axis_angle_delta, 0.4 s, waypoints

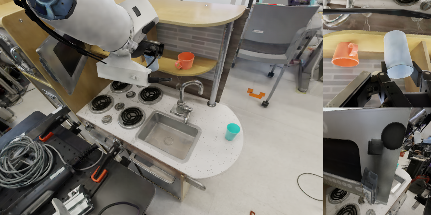R 642 -75 327, 69 18 -70, -23 97 2, 40. Camera 287 -381 602, 50 41 -76, 55 -83 -9

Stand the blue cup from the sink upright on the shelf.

position: 6.6 -0.5 -1.6; rotation: -0.25 -0.31 -0.92 3.8; gripper: 3.9
